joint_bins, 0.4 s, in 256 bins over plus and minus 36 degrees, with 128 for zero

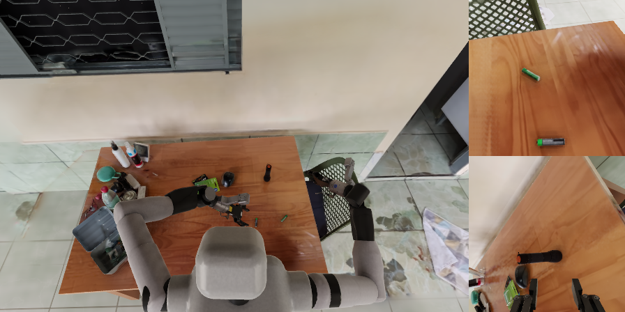R joints 5 50 12 -94 136 50 -45, 509 -346 200, 67 47 -58, -29 -55 -78, 39. L joints -84 32 120 -90 -58 6 -30, 371 -43 60, -8 -68 -73, -99 13 -1, 67. Camera -98 1 1250, 57 0 -82, -2 -100 -2

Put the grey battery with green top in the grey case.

128 128 128 128 128 128 128 146 157 107 125 161 130 98 130 254
